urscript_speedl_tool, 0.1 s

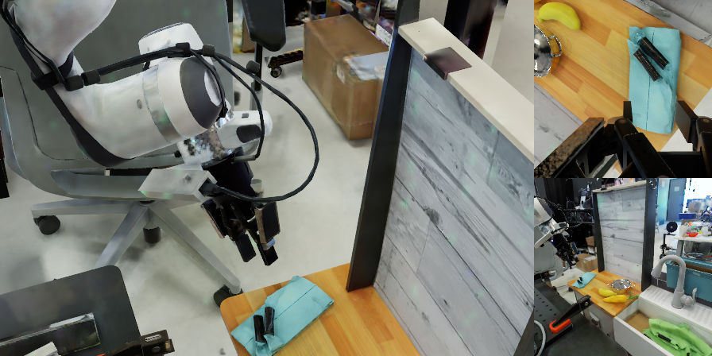R -13 767 724, 35 87 -33, -65 49 59, 42. Camera 886, 0 65 76, 100 0 0

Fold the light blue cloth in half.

speedl(in_tool([0.000, 0.000, 0.000, 0.00, 0.00, 0.00]), a=5)
rq_move(129)
